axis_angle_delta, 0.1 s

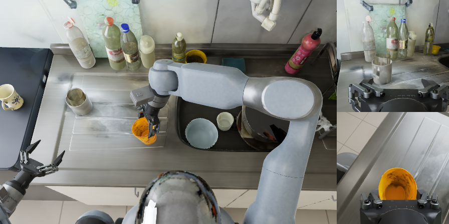R 379 130 281, -18 29 -94, 86 52 -1, 73. L 302 457 295, 90 -35 -26, -36 -93 -1, 103. Camera -1 3 1209, 44 4 -90, 4 -100 -3

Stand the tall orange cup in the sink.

right position: 0.3 0.2 1.0; rotation: 0.75 -0.56 -0.34 0.7; gripper: 5.7
